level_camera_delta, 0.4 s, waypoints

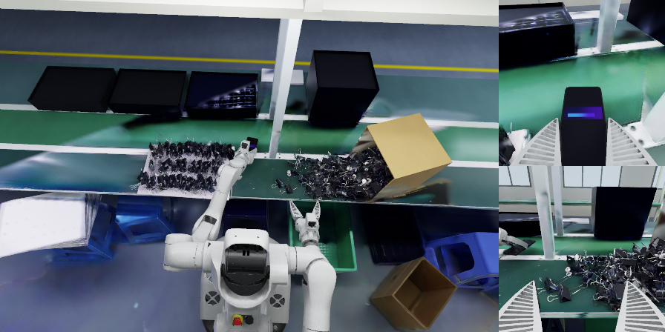R 280 1253 486, 5 38 92, 100 -2 -5, 119. L 17 1360 857, 20 64 74, 97 -1 -25, 63. Camera 1422, 1 88 48, 100 -1 0

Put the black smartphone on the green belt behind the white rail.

L504506554500505501459
